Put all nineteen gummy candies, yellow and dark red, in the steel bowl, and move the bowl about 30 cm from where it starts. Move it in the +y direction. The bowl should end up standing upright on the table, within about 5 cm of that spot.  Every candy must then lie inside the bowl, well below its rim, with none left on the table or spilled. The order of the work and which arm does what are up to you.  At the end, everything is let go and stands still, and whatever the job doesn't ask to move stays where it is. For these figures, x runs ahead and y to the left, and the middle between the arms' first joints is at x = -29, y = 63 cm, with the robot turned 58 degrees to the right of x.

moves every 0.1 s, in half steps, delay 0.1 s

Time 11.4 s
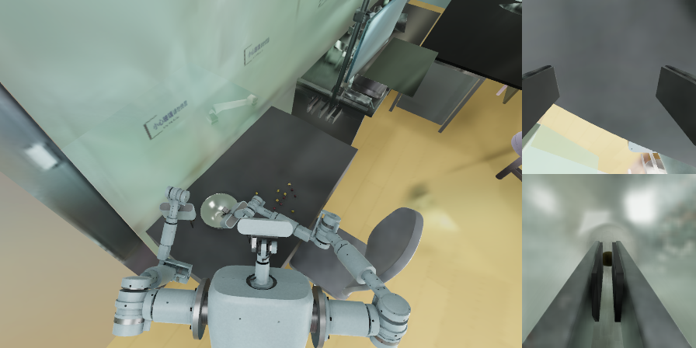C556 R455850417454583532556499583007e570771355 L407835397500600496600500495088e400812334

hold
hold
R500484500500500500524
R500468500500500500524
R509430509500504502512
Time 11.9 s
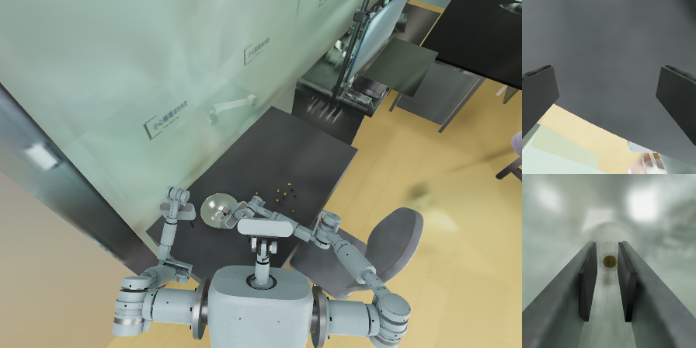C556 R455849416455583532556499583024e571770356 L407835397500600496600500495088e400812334

R517400521500508502500
R543406549504514504500
R565424572506520504500
R583466587506526504500
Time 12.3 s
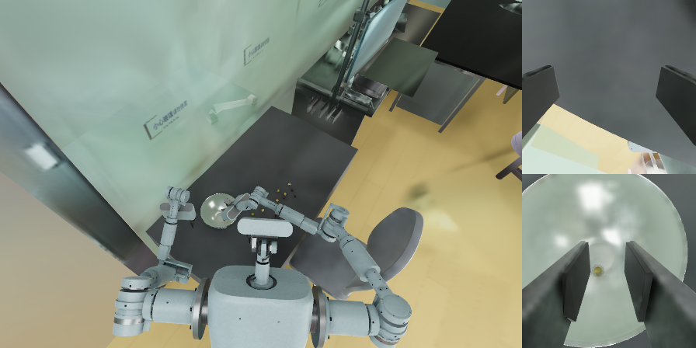C556 R459832420454582535561500579030e576764360 L407835397500600496600500495088e400812334

R588498593506528506500
R590520591504528504500
R592532593504528504500
R590542589504528506500
